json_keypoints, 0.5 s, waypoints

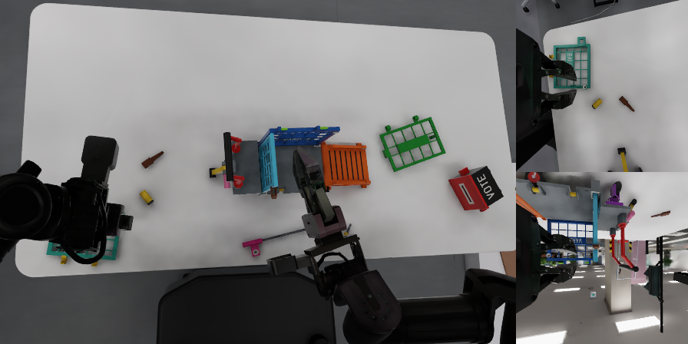R 446 -15 160, 96 29 0, 0 0 100, 23. L 324 350 40, -2 0 -100, -12 -99 0, 25. Camera 300 194 843, 15 -18 -97, -3 -98 18
{"right": {"points": [331.6, -49.9, 160.0, 446.4, -15.1, 138.7, 446.4, -15.2, 181.4]}, "left": {"points": [326.1, 349.4, 159.8, 321.3, 327.5, 39.9, 326.9, 371.7, 39.8]}}

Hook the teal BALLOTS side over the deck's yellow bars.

{"right": {"points": [331.6, -50.1, 159.8, 446.5, -15.3, 138.4, 446.4, -15.3, 181.6]}, "left": {"points": [325.4, 349.0, 147.8, 320.6, 329.1, 27.9, 325.7, 369.1, 27.8]}}
